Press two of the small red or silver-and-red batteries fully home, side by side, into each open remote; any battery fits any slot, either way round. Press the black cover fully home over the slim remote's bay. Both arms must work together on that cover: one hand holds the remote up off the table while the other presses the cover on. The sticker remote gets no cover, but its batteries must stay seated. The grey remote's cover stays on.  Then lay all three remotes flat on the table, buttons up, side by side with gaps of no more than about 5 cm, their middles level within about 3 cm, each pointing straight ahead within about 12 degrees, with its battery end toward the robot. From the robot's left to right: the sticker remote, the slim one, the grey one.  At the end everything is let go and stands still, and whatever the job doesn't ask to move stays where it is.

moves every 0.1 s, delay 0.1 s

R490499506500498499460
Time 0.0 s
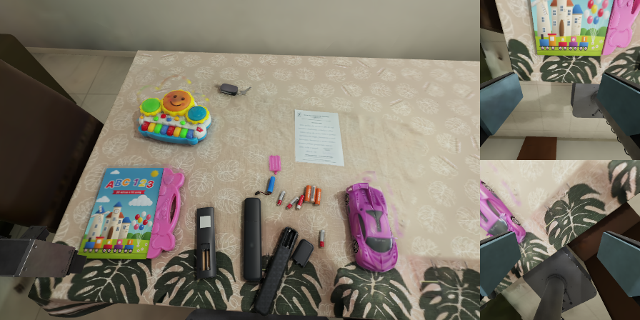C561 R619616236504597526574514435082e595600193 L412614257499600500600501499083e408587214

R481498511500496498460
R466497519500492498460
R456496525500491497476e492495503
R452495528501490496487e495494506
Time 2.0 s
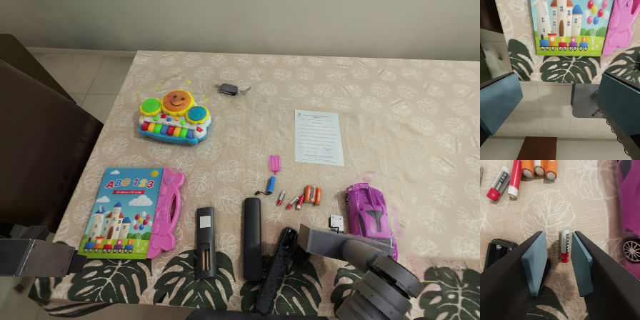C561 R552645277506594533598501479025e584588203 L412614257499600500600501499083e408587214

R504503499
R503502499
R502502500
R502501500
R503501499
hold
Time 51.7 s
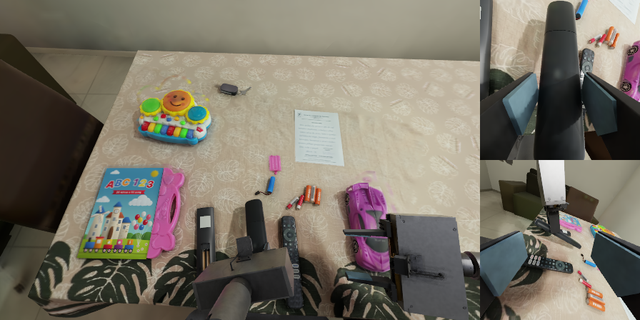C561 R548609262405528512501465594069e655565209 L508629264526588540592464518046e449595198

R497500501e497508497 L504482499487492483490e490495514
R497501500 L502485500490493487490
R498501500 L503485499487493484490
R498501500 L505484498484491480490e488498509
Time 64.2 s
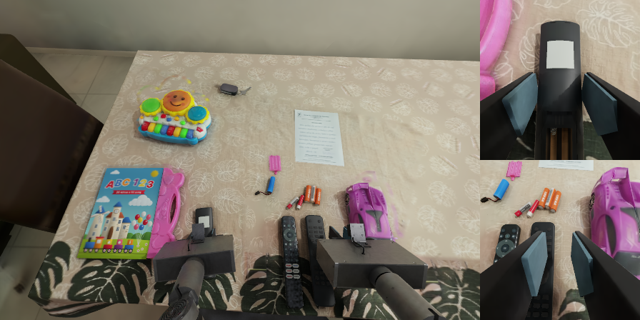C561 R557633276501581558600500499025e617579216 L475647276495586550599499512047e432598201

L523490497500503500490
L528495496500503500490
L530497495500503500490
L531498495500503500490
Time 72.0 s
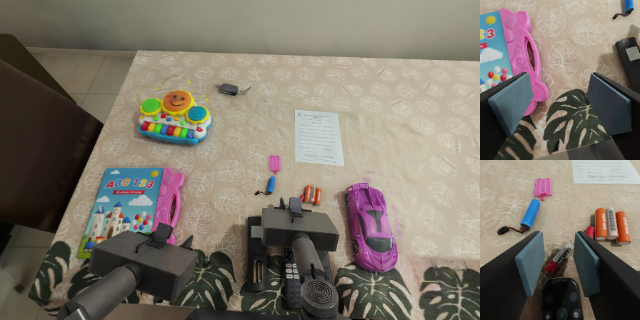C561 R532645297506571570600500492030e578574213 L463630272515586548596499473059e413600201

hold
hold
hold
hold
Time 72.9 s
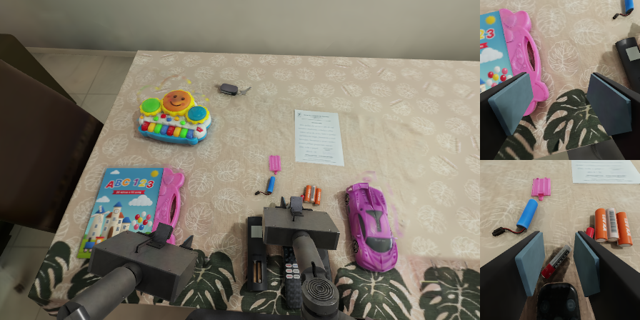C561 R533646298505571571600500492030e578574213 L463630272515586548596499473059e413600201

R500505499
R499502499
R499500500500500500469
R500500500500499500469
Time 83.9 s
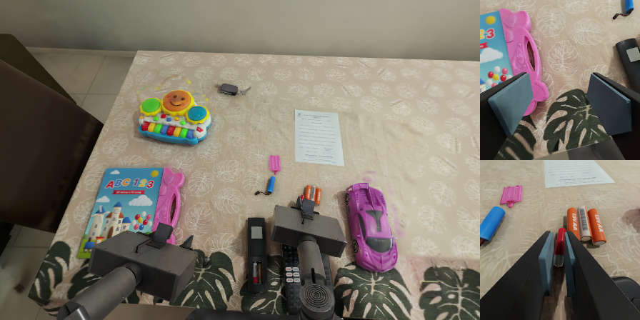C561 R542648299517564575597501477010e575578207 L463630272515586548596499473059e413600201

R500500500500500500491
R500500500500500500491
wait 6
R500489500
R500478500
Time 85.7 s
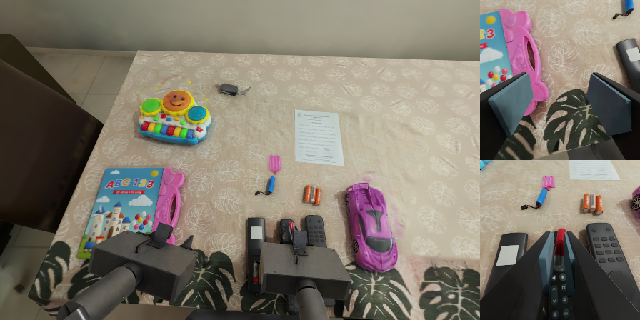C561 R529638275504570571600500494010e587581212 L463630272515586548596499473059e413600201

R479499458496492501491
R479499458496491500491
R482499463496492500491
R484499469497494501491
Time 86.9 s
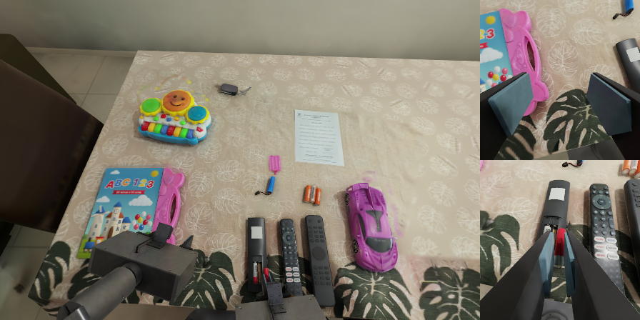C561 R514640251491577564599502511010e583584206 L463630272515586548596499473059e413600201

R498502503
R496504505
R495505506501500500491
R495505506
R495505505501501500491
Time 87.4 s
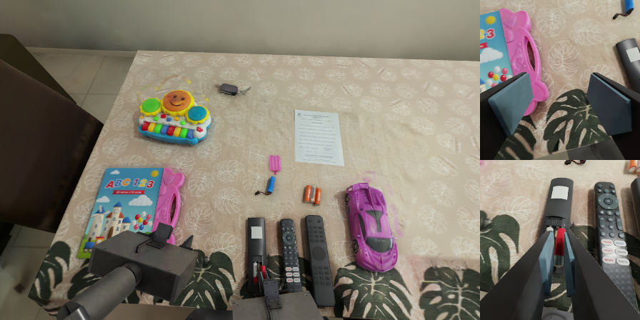C561 R512642253491576564599502512010e582584206 L463630272515586548596499473059e413600201

R495505506
R497503503
hold
hold
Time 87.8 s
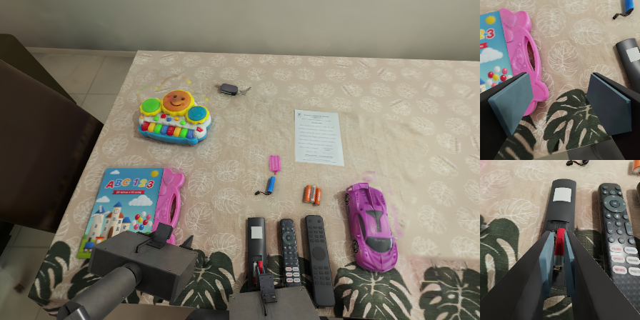C561 R511643255492576565599502511010e580584205 L463630272515586548596499473059e413600201

hold
R500500500501500500514
R500500500501500500507
hold
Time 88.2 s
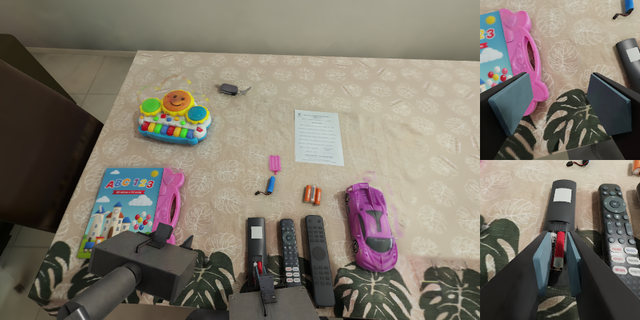C561 R511643255492575565599502511017e580584205 L463630272515586548596499473059e413600201

hold
hold
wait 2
R500496500
R500492500
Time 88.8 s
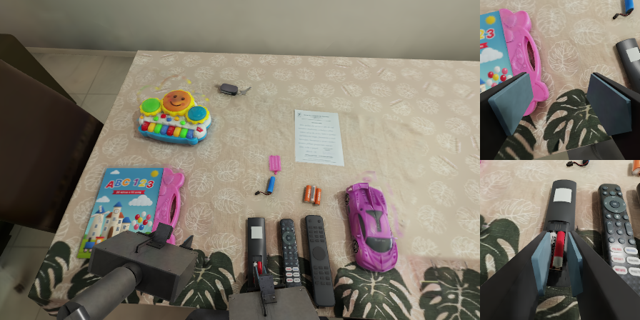C561 R511643255492575565599502511016e580584205 L463630272515586548596499473059e413600201

R499492500
R500492500
R499496497501500500483
R497500495500500500483
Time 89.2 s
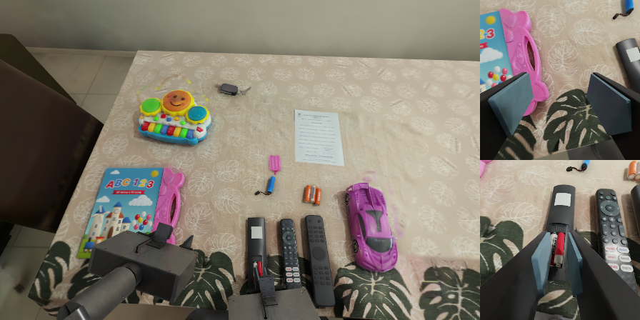C561 R511640254492575566599502511009e580583206 L463630272515586548596499473059e413600201

R498505497
R499508501
R500508504
R500506506
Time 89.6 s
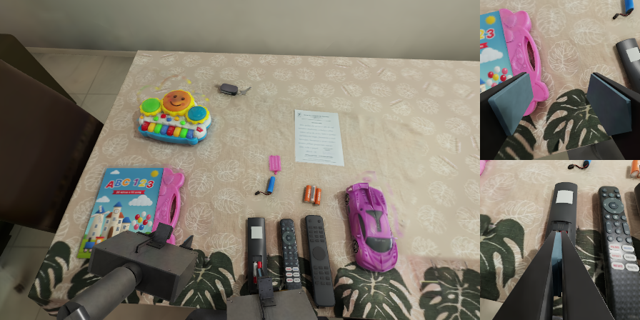C561 R510642254492575565599502511000e579583205 L463630272515586548596499473059e413600201

R500504504
R500503501
R500503500
R501503500
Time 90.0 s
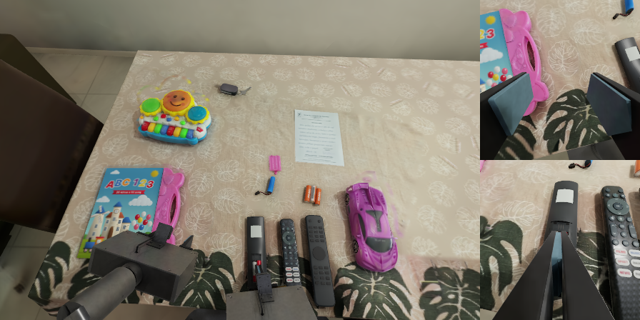C561 R510643256491575566599502511000e579583205 L463630272515586548596499473059e413600201

R501503500e498496503
R500504500e498496503
R500503501
R500503500
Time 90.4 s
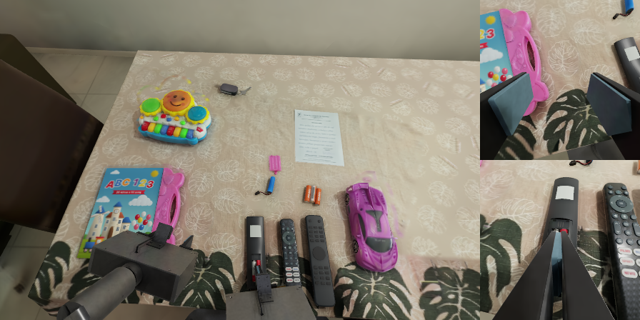C561 R509644256491575566599502511000e578582206 L463630272515586548596499473059e413600201

R500502500
hold
hold
hold
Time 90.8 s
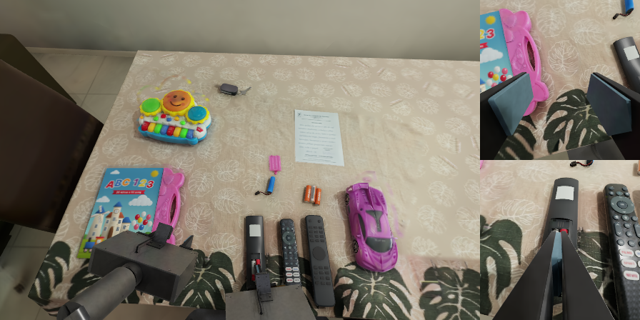C561 R509644256491574566599502511000e579582206 L463630272515586548596499473059e413600201

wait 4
R502490500499501501500
R503478500499502502500
R509473503493505511500
R515473505486509520500
R522473509483512526540
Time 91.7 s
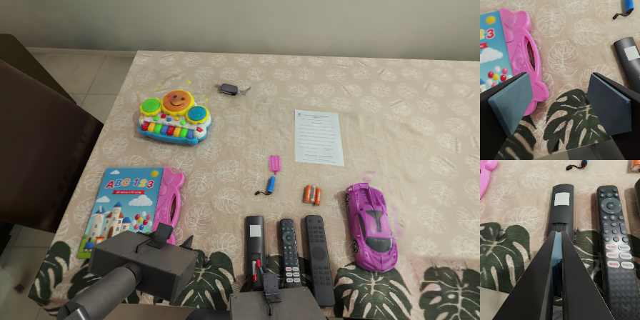C561 R512637255486579559599514505000e586582209 L463630272515586548596499473059e413600201

R523471509482514528540
R525472509481514528540 L511503501500499501505e517503497
R524472508481514529538 L522505502500497500505e528503497
R525472509481514529521 L538508502500494499500
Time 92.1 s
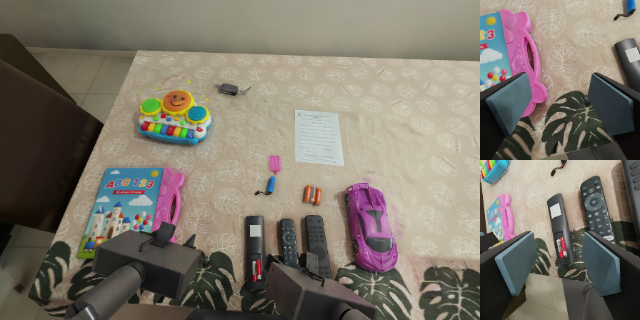C561 R521625258461582542583551477055e607585211 L465630272513586548597499475062e418600200

R525471509480514529506 L547510503500492500500
R525471509480514528500e533513480 L553511503500492500500
R525471509481514528500e526515477 L554511504500491500500
R523472508482513528500 L551509503500492500500
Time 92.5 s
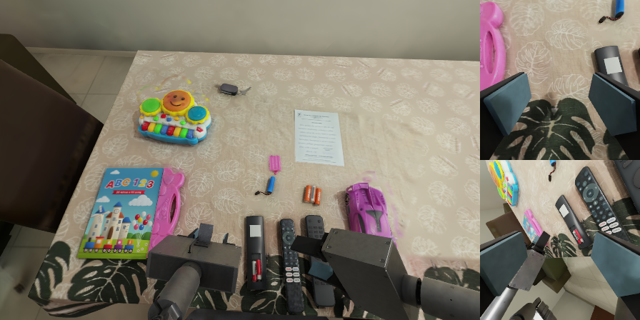C561 R531612261434569530547569445069e623590205 L485636273507587549599499487064e435598201

R523474508482513526500 L548508503500493500500
R519479507485511521500 L539507503500494500500e526479515
R516482506488509518500 L531505502500495500500e511475527
R512487504491507514500 L519506503501497500500
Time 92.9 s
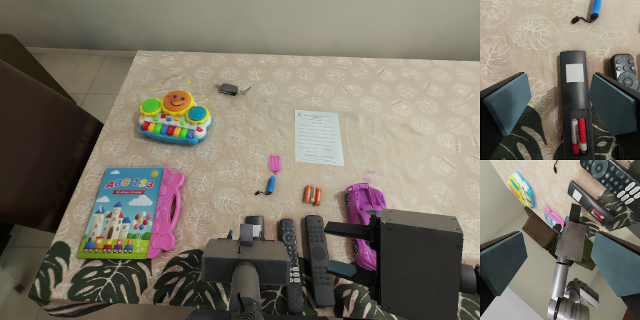C561 R539601264417548529511564424069e631594197 L503639274502587550600499498064e450590204

R509491503493505509500 L512506504501498500500
R504496501496502504500 L506509501
Re497503497 L501509502
Re496503498 L500507500
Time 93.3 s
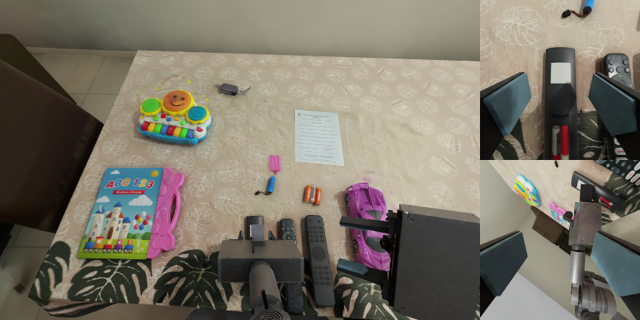C561 R542598265414541530499558419069e632595194 L508643274501587550600498500064e452585210

L500502500
hold
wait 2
L501504500
L502508500
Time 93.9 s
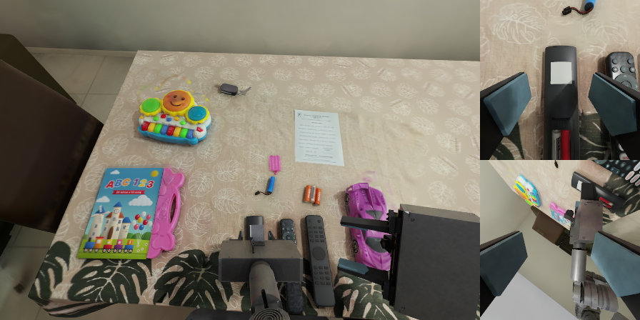C561 R542598265414541530499558418069e632596194 L508644274501587550600499500064e452585210

L501509500
L500509500
L500509500
L500508500
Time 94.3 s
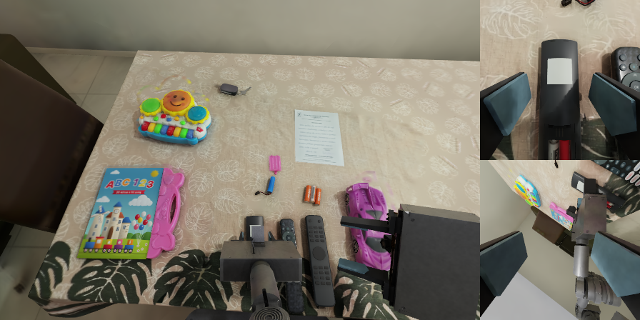C561 R542598265414541530499558419069e632596194 L509648275501586550600498500064e452584210

L499505499
L500501499
L500500500500499501460
L500500500500500501460
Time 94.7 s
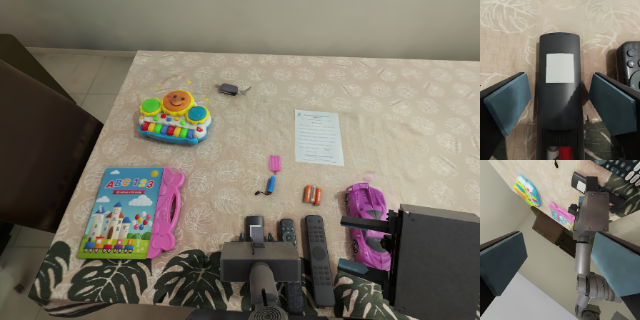C561 R542598265414541530499558419069e632596194 L509649274501587550600498500056e452585210

L501500500500500501460
L500500500500499500460
L500500500500499500460
L501500500500500501460
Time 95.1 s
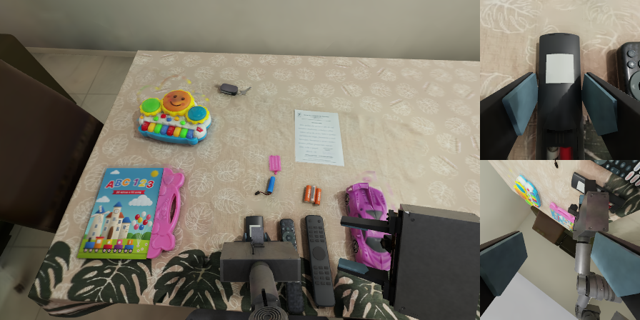C561 R542598265414541530499558419069e632596194 L509649274501587550600498501047e452585210

L501500500
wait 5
L500488500500500500490
R499501501 L500475500499500499490
R498501501 L503475502496496491490
R498501501 L504479504493492484490
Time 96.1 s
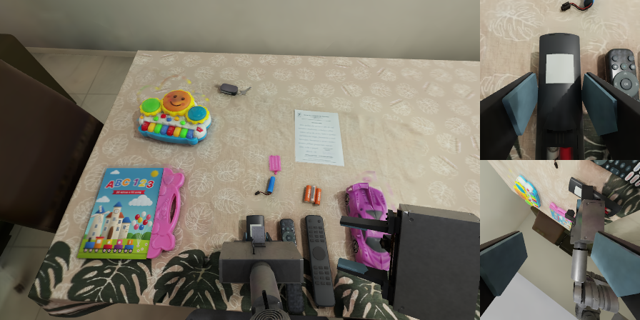C561 R542598265414541530499558418069e631596194 L509643274503587549600496501047e451585211

R497501501 L502485504491491483490e493505498
R497501501 L503490504492491484490e494505497
R497501500 L505492503490489480490
R497502501 L504490504488488477490
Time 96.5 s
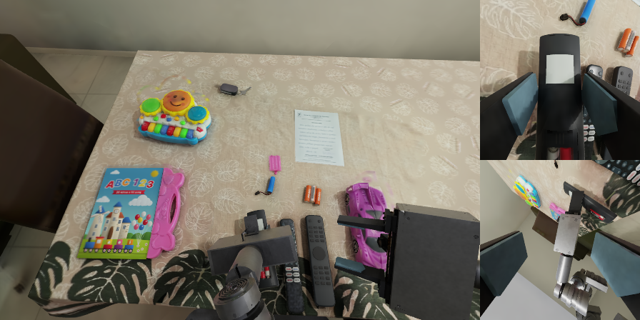C561 R541599265414541530499558418069e631596194 L511637275520590538595472517047e447586211

R497502501 L502491505490490480490
R497501501 L502493504492491484490e479500509
R497501501 L503492504490490482490e475500510
R497501501 L502490506490490480490
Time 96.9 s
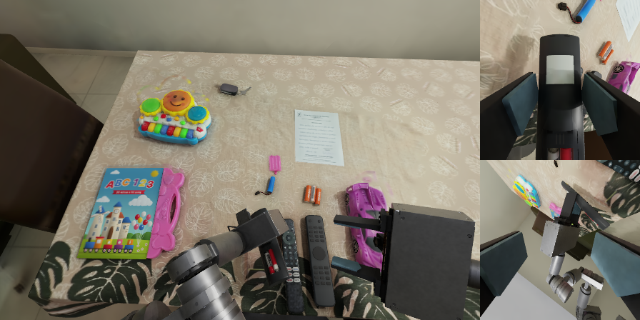C561 R540600266414541530499558418069e630596194 L513634276541587529579450536047e441588212

R498501500 L503490505490489480490
R498501500 L503492504490489481490
R498501501 L503492504491490482490e479504501
R498501501 L502492504491491483490e477503502
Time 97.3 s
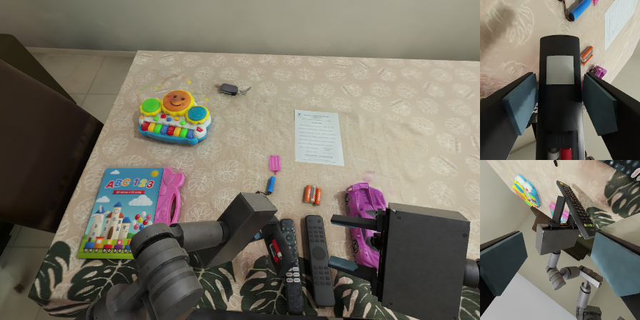C561 R539600266414541530499558418069e629596194 L515629279561575524555437556047e435590211

L501491505489490479490
R499500500 L504488506486486473490
R489505503 L503490505487487476490
R479510507 L503492504489489480490e491508490
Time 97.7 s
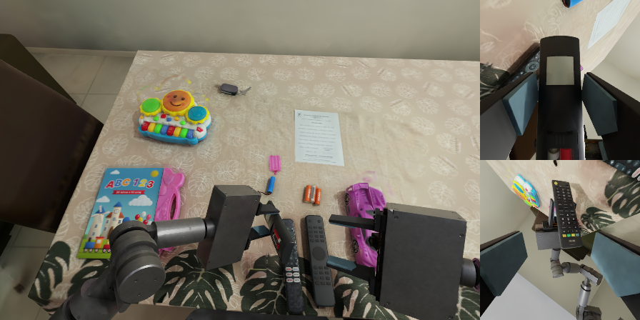C561 R538601266414541530499557418069e628596195 L516624281580555525522436574047e429593209

R478509507 L502494503492492485490e489505495
R481508505 L500497502494495489490
R489504502 L500498501497497494490
R497501500e494502498
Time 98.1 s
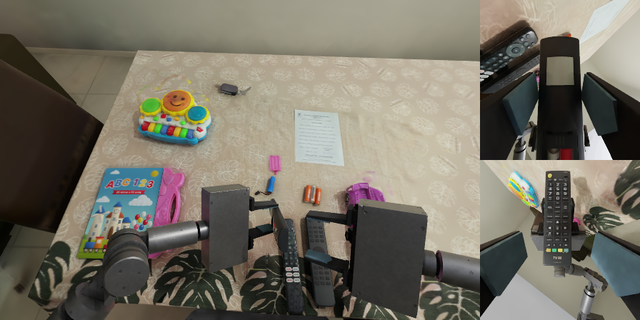C561 R530605269414541530499557418069e622597196 L517622282587541528501442582047e426596206

hold
hold
hold
hold
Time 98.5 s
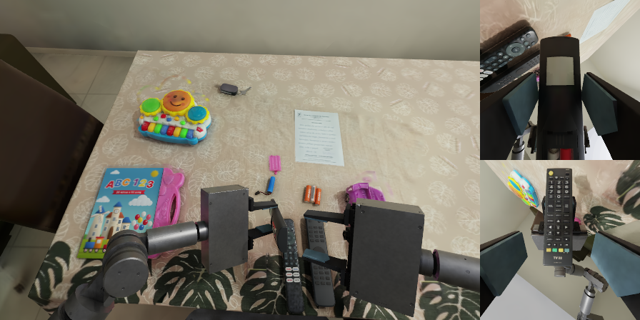C561 R530604269414541530499558418069e620597197 L517622282587540528500443582047e426596205

R492504504500501501500
R483508507
R479510507
R479509507500501500500
R483507506
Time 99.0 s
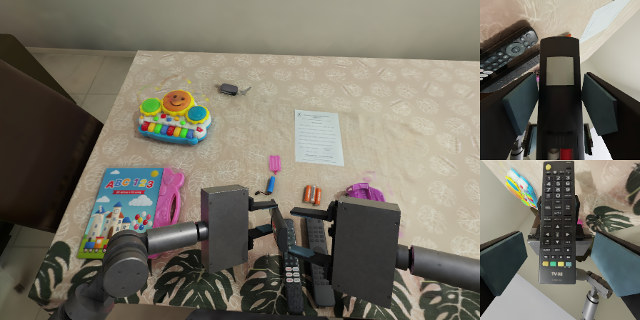C561 R523608272414540531497558418069e616597197 L517622282587540528500443582047e426596205

R486506504
R492503502
R497501500
R500500500500500500460
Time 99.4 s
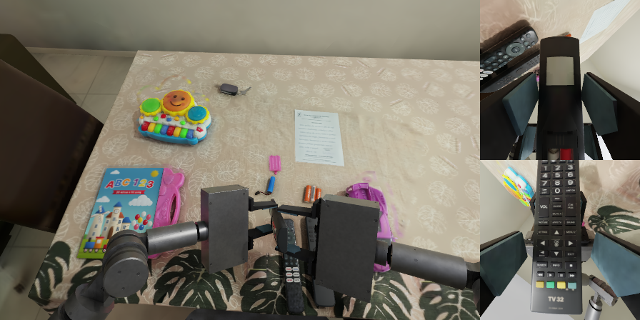C561 R519610274414540532497557418069e612597198 L517622282587540528500443582047e426596205

R500500500500500500460
R500500500500500500460
R500500500500500500460
R500500500500500500460
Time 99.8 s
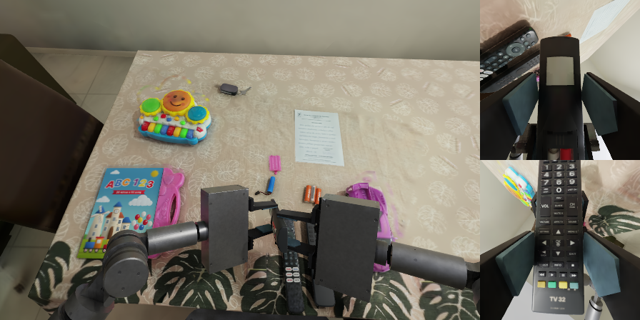C561 R519610274414540532497558418047e611597198 L517622282587540528500443582047e426596205

R500500500500500500460
hold
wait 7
L500500500500500500520
L500500500500500500520
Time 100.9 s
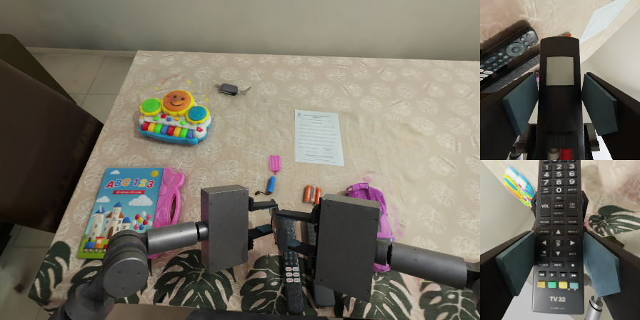C561 R519610274414540532497558418047e611597198 L517622282587540528500443582048e426596205

L500500500500501500515
hold
hold
hold
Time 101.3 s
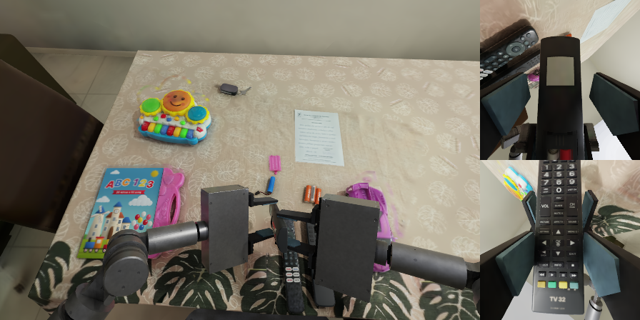C561 R519610274414540532497558418047e611597198 L517622282587540528500443582066e425596205

L489495496
L478490493
R499505496503497493490 L466489493
R499510493506493487490 L458488494
R498515489510489480490 L450491500
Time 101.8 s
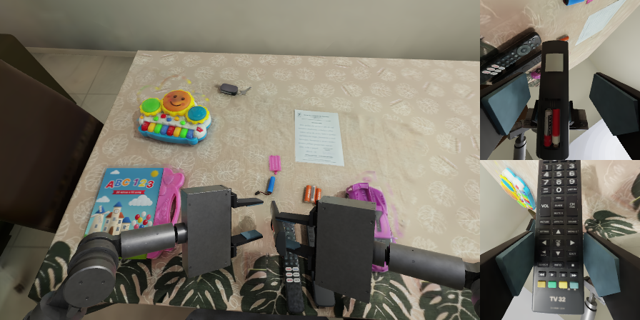C561 R518612272416546530504560420047e611596200 L507617280587540528500443582066e418597203

R497520487514486474490 L444493505
R497518487513487475490 L442494507
R497515489511488478490 L442494507
R497513491510490482490 L448495506
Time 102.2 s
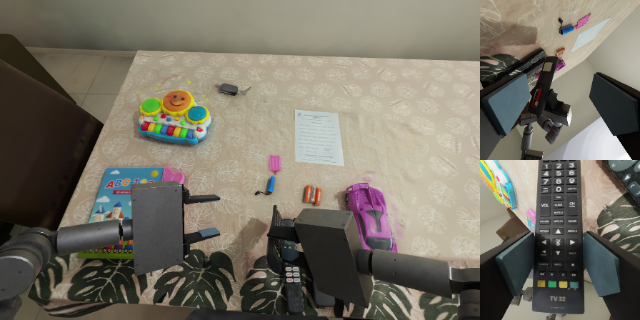C561 R518620267432569525541564435047e609591206 L484614281587540528500443582066e403596202

R498511493509492484490 L455495505
R498513490509490481490 L466496504
R497515488511488478490 L475497504e492497499
R497514490511489480490 L488498502e499500499
